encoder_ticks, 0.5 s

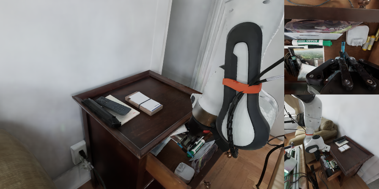R joints 2 45 1 -155 1 210 0, 360 20 -42, 16 1 -99, -4 100 1, 7. Camera 185 467 443, 59 -62 -52, -69 -72 7
2072,2560,2057,287,2054,4442,2046,7

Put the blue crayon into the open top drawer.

2073,2665,2057,366,2058,4470,2050,0
